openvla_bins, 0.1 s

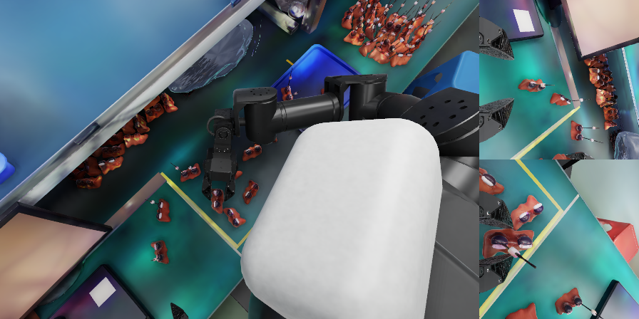R -66 114 777, -12 80 59, -99 -8 -9, 36. L -187 363 612, -40 -44 80, 88 -42 21, 55. Camera 860, 0 -26 -96

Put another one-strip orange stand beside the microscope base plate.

110 142 124 127 129 134 60 128 128 128 128 128 128 152
